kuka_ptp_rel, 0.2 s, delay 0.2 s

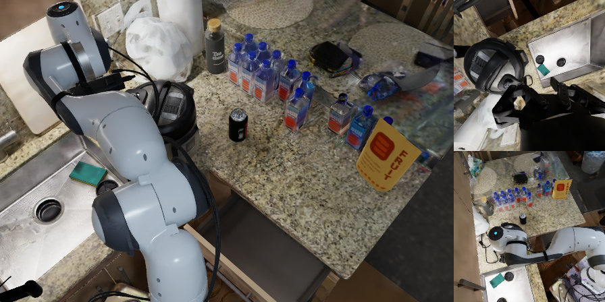R joints 19 19 29 -80 -9 99 5, 490 448 471, 4 1 -100, -69 72 -2, 65. Camera -153 -152 1422, 53 18 -83, 31 -95 -1

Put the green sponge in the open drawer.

PTP_REL {A1 0.78, A2 0.50, A3 0.60, A4 -2.90, A5 -1.15, A6 3.42, A7 -1.87}
GRIP(64.8)
